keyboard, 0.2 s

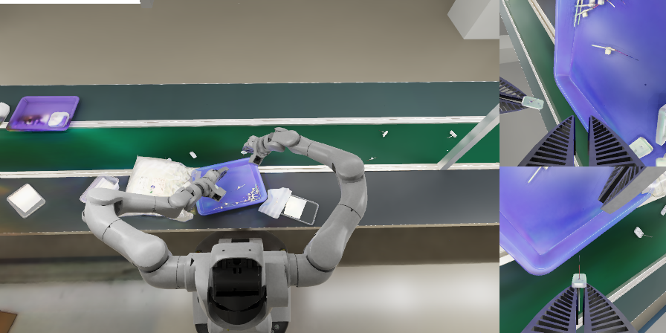R -2 1205 858, -40 81 44, -85 -51 16, 7. L -104 1258 764, 42 54 73, -48 82 -33, 19. Camera 1326, 1 85 53, 100 -1 0

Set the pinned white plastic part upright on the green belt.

R> d14 f10 w16 i7 q6 l5 x7 L> d4 f3 s2 i2 e9 j9
